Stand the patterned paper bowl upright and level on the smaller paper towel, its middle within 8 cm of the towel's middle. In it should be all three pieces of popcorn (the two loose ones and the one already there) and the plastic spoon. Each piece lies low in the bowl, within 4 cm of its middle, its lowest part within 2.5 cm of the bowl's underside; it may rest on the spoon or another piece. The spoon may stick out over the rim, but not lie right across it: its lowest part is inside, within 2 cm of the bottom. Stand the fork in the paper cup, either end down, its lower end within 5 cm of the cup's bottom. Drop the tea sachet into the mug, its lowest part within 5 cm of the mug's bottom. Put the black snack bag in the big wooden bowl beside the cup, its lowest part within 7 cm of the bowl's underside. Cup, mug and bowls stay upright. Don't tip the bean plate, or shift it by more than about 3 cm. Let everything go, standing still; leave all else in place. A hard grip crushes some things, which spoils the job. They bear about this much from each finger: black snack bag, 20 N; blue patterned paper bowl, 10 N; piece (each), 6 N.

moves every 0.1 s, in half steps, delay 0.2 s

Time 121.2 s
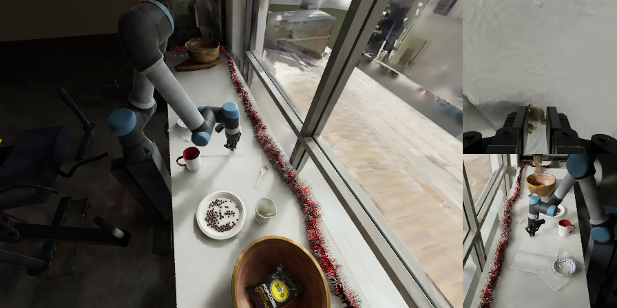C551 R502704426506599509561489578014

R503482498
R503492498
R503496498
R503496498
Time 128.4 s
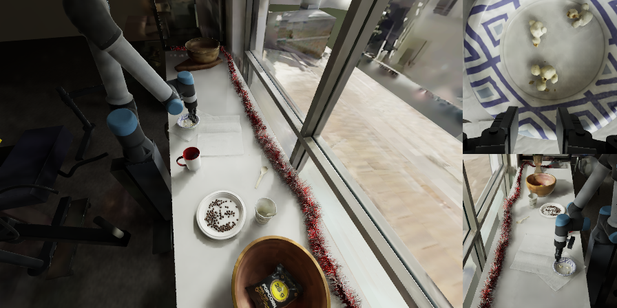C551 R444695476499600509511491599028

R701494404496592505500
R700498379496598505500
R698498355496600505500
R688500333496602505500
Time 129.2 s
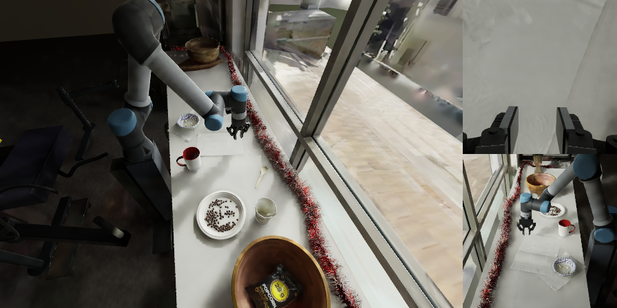C551 R512693432502600503596498527028

R586506315498576504500
R565506332498566504500
R544506360499554503500
R529506394498542501500
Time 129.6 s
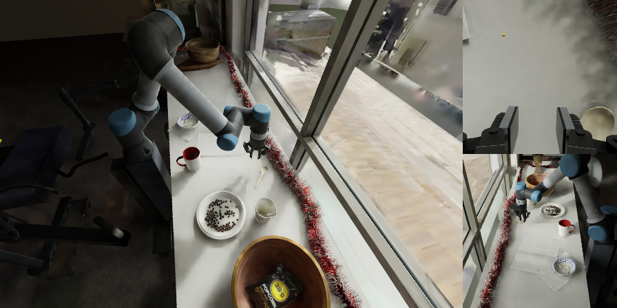C551 R530694401501600501598499480028

R515506434498526501500
R505504469498512501500
R501504490
hold
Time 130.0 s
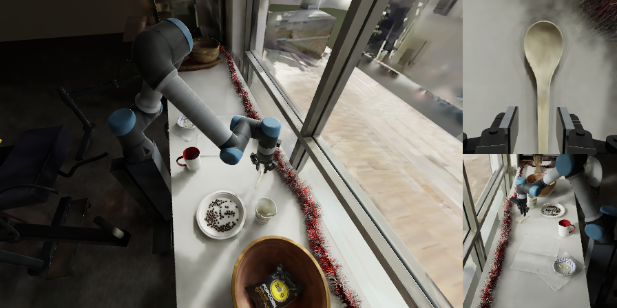C551 R536694380500600500588500453028

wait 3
R503512498500498500500
R504524500
R507534501500496500500
R504526500
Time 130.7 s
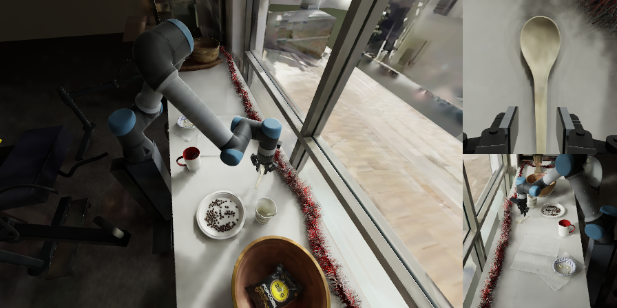C551 R537696379500600500588500453028

R503526501
R503526501
R501532502
R499532503
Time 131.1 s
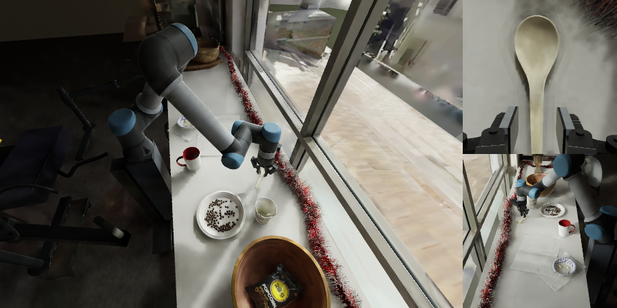C551 R538700379500600500589500453028

R499522503
R499516503
R498512504
R499512503
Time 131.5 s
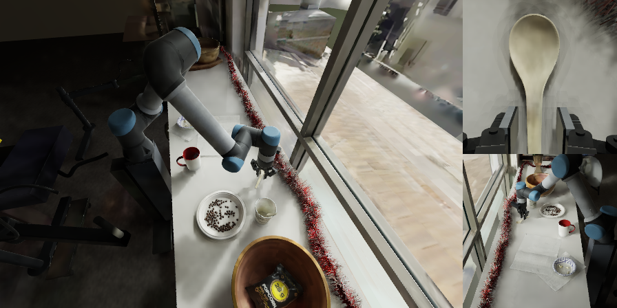C551 R538705379500600500589500453028

R499512503
R499508503
R499506503
R499502503500498500472
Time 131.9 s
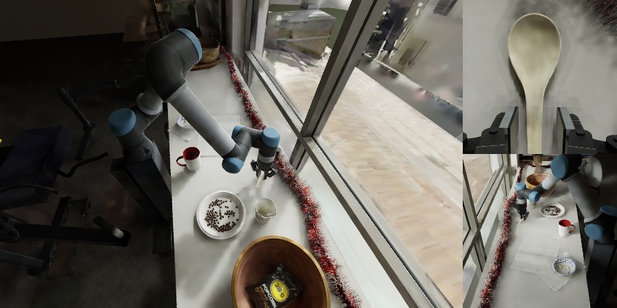C551 R538707379500600500589500453028

R499502503500498500472
R499502503500498500473
R499502503500500500488
R497502502500500500489
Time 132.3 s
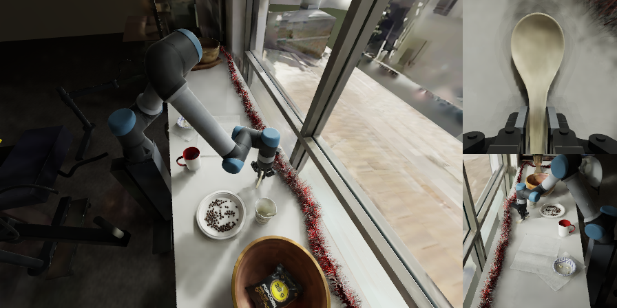C551 R538707379500600500589500454012

R497502502500500500489
R497502502501498502489
hold
hold
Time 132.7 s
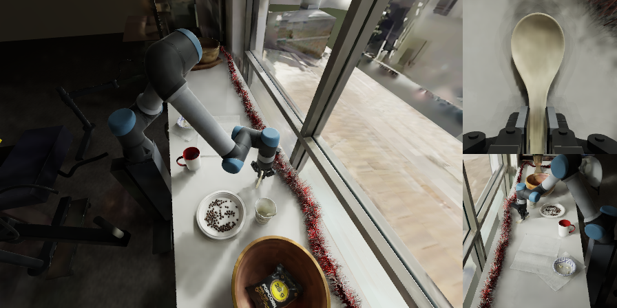C551 R538707379500600499589499454011

hold
hold
R498490501
R498478501
R500468500
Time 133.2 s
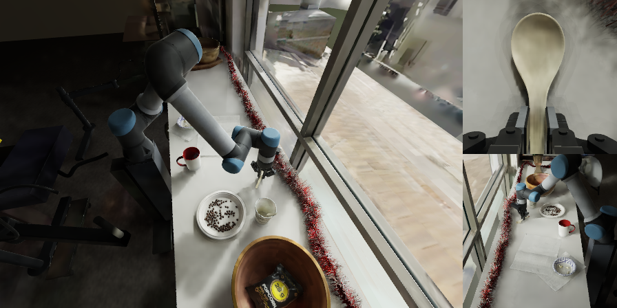C551 R538707379500600500589500455011

R502464499
R504460500
R506460499
R506470499
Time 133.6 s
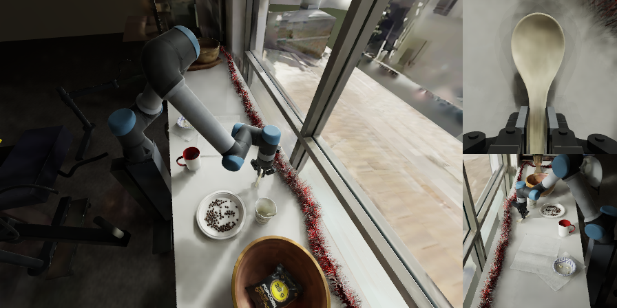C551 R537703379499600500589501455011

R505482497
R505490497
R505490497
R505490497
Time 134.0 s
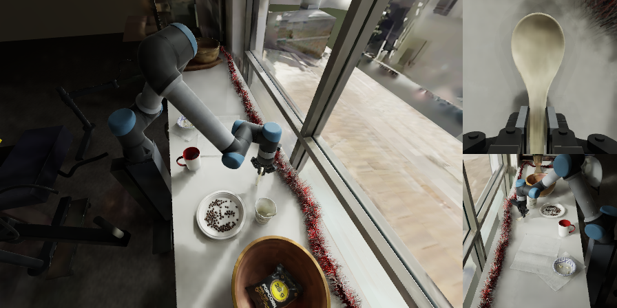C551 R537700379499600500589501455011

R503492498
R503496498
hold
hold
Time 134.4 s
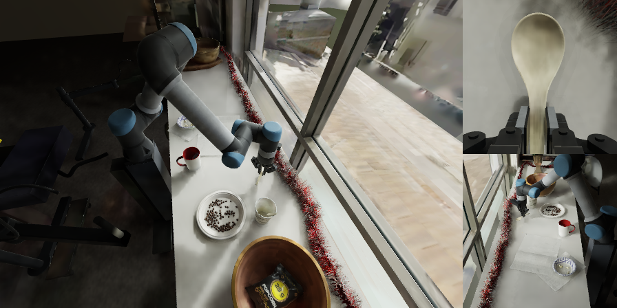C551 R537699379499600500589501455011

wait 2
R496498516
R484494564499500503490
R464490631499500507490
R434486694497498511490
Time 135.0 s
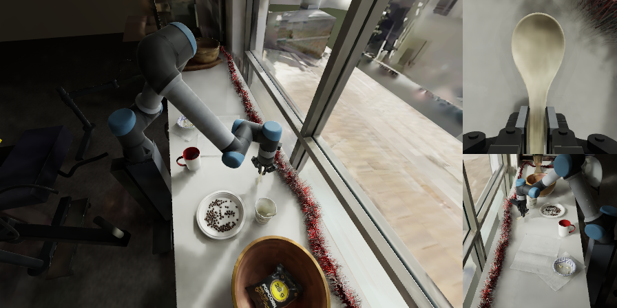C551 R537698381499600500589501455011

R396482739495498515490
R355478762489496518490
R396486672493498511490
R369486667490496510490
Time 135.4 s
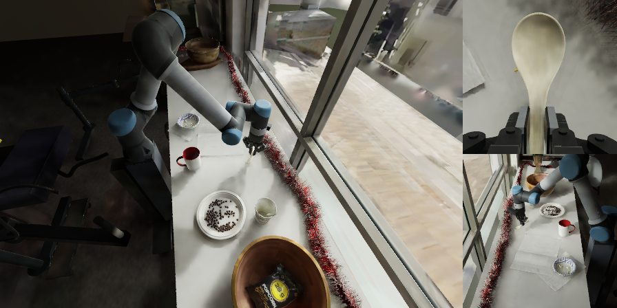C551 R524695416492600498589506455011

R329486673485496511490
R345488653487496510490
R332490630483496507490
R304490616482494505490
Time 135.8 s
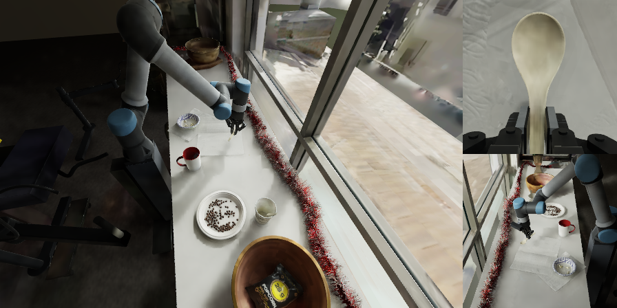C551 R498692449486598490590509457011

R325490602484494504490
R330492569483496503490
R322494551482496501490
R272494552477492499490
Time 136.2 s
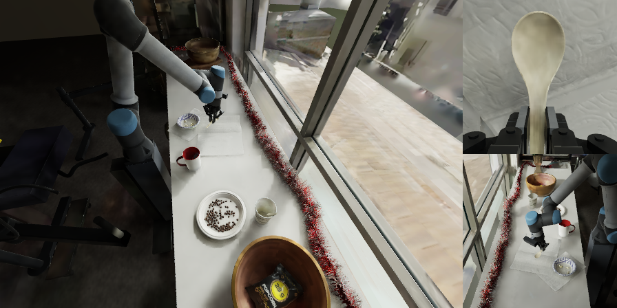C551 R468690468483597480591507459011

R313494524480492497490
R361498506485494497490
R413498497490498499490
R460502495
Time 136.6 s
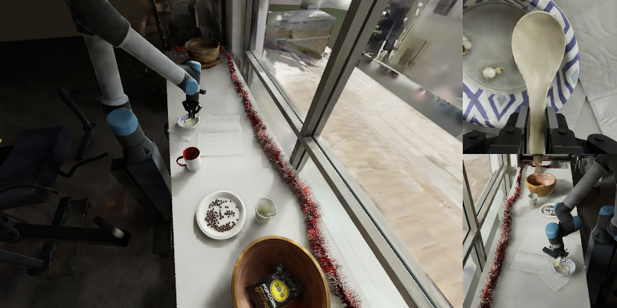C551 R434689475485594468592502462011

R486502496
R494502497
R495502499
R495502499
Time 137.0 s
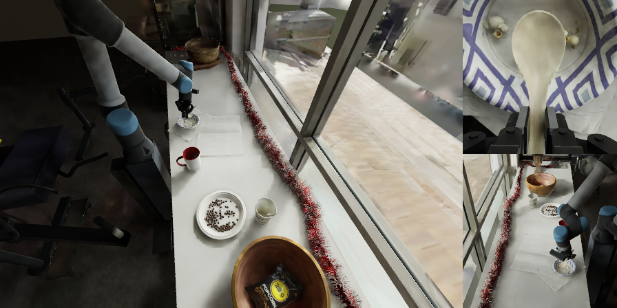C551 R427688475486593466593500462011

R496502498
hold
hold
hold
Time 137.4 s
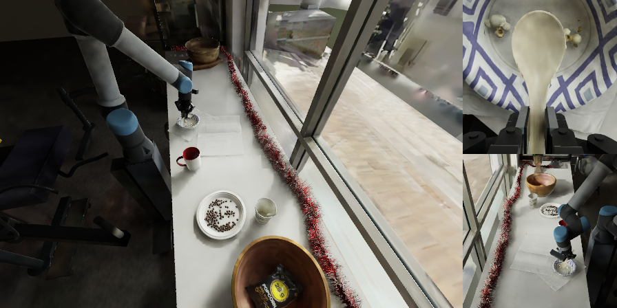C551 R426689475486593465593500462011

hold
R500512500
R500524500
R498534501
R498534501
R498534501
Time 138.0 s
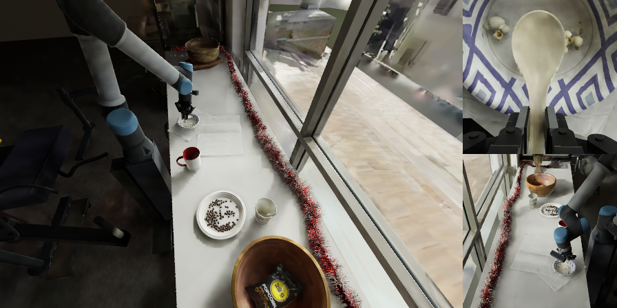C551 R426691475486593465593500462011

R498534501
R498528501
R498522501
R500516500
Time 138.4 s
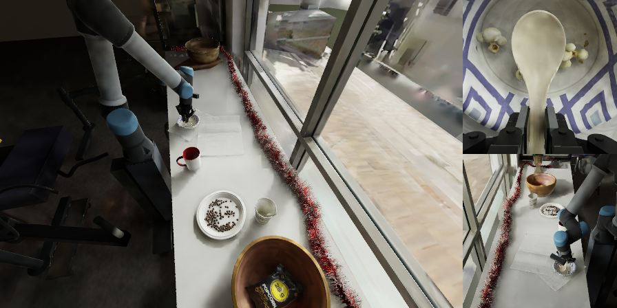C551 R426697475486593465593500462011

R500512500
R499506498
R499502498500500500514
R500502500500500500513
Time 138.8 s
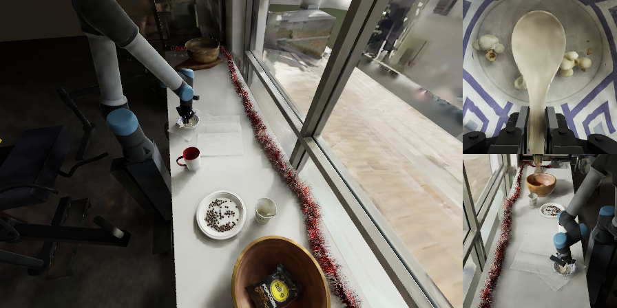C551 R426699475486593465593500462011

R501502502500500500513
hold
hold
hold
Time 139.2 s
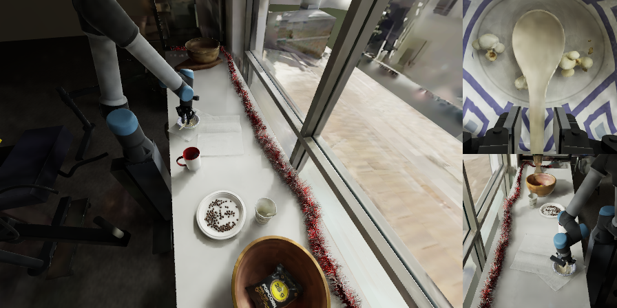C551 R426700475485593465593500462024

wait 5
R500488500
R500476500
R500466500
R500464500
R500464500
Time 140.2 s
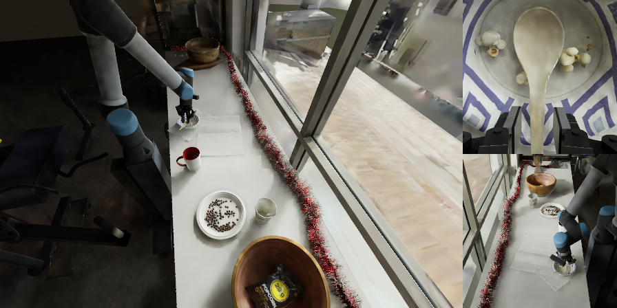C551 R426697475485593465593500462024

R500464500
R500470500
R500468500
R500468500
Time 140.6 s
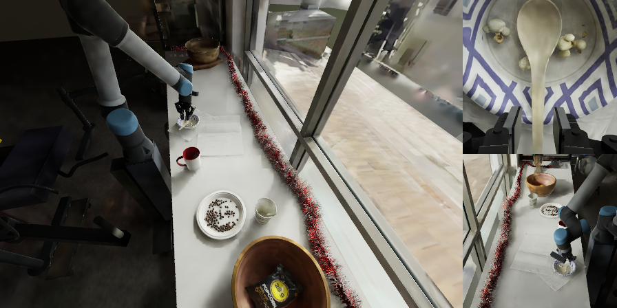C551 R426691475485593465593500462024

R500464500
R500464500
R500464500
R500464500
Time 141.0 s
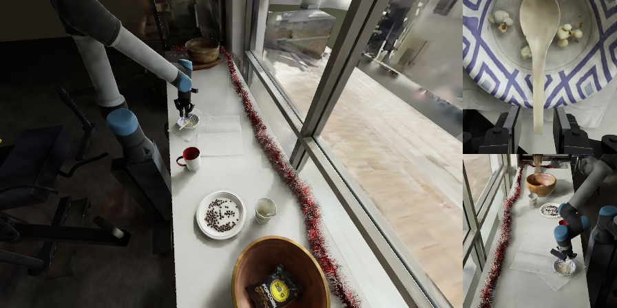C551 R426686475485593465593500462024

R500470500
R500480500
R500492500
hold
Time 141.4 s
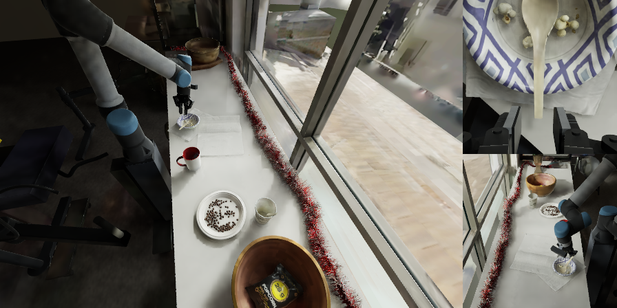C551 R426680475485593465593500462024

hold
hold
R500486500500500500540
R500474500500500500540
R500466500502500499540
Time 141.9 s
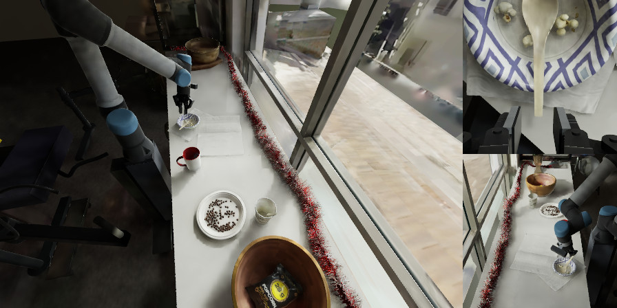C551 R426680475485593465593500462025

R500466500502500499540
R500466500500500500536
R502466499500500500524
R502466499500500500513
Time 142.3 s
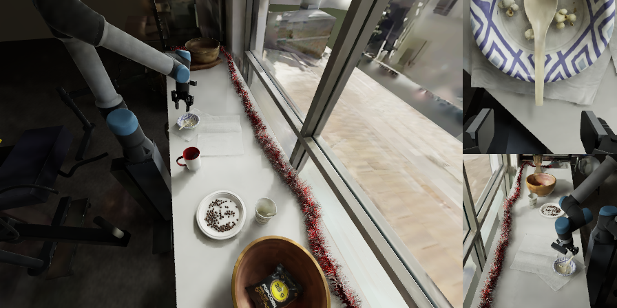C551 R426674475486593466593500462067

R502472499
R500484500
R500496500
hold
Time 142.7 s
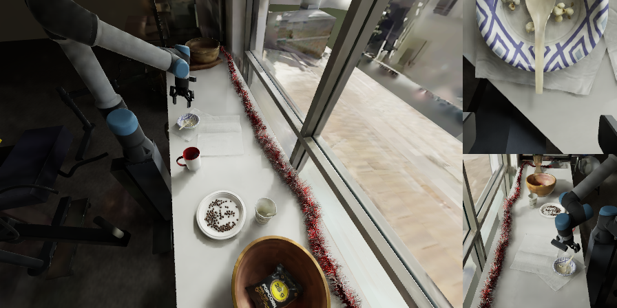C551 R426669475486593466593500463085

hold
hold
hold
hold
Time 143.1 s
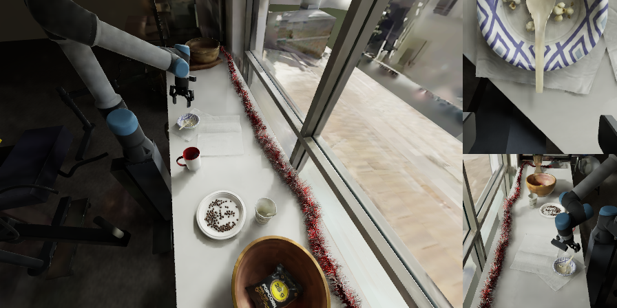C551 R426668475486593466593500463085

hold
hold
hold
hold
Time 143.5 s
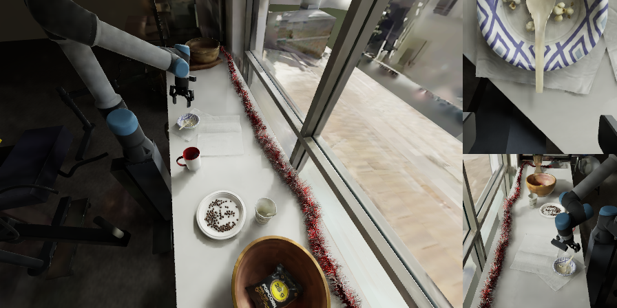C551 R426668475486593466593500463085

hold
hold
hold
hold
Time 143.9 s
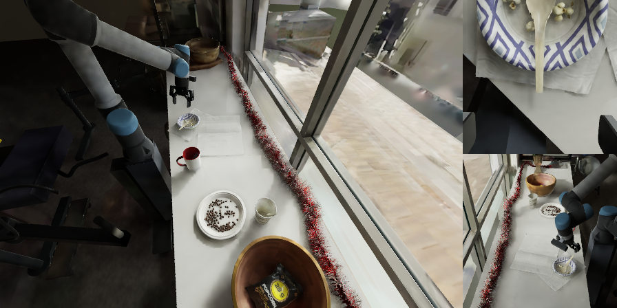C551 R426668475486593466593500462085

done
